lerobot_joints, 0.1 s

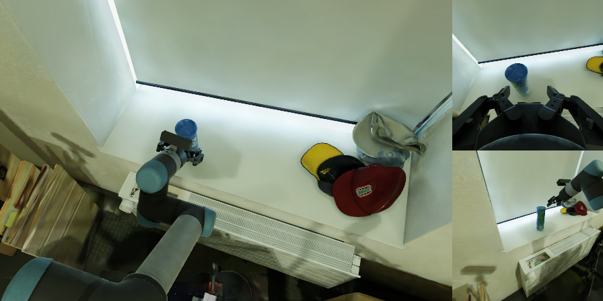R joints -197 -89 135 -182 -90 5, 545 -27 251, 70 -21 -69, -35 -93 -7, 85. Camera 12 -168 1257, 46 1 -89, 1 -100 0
{"j1.pos": -197.1, "j2.pos": -89.2, "j3.pos": 134.6, "j4.pos": -181.8, "j5.pos": -89.7, "j6.pos": 5.1, "grip.pos": 100}

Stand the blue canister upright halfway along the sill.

{"j1.pos": -195.4, "j2.pos": -83.0, "j3.pos": 139.1, "j4.pos": -202.2, "j5.pos": -89.7, "j6.pos": 2.2, "grip.pos": 100}
